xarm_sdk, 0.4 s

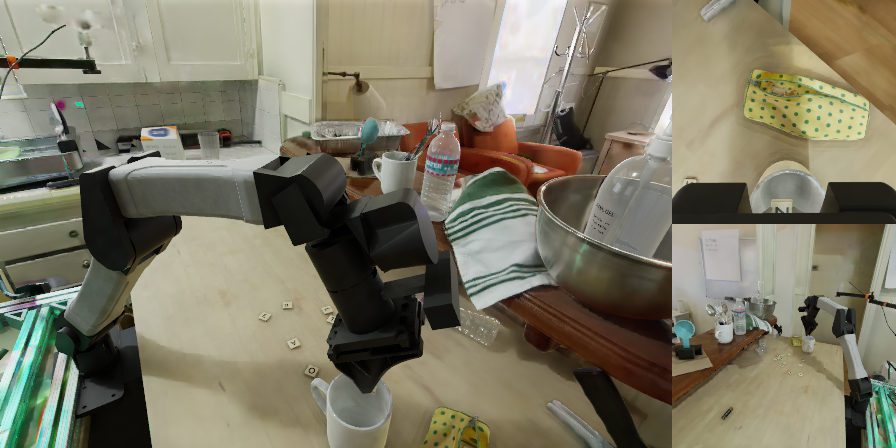R 314 -377 127, 30 -34 -89, -74 -68 1, 15. Camera 125 -590 488, 48 74 -47, 85 -53 3
arm.set_servo_cartesian([313.8, -376.8, 127.1, 179.4, -27.3, -47.2])
arm.set_gripper_position(172)

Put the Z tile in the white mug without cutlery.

arm.set_servo_cartesian([308.9, -379.5, 86.0, 179.8, -26.5, -47.2])
arm.set_gripper_position(97)
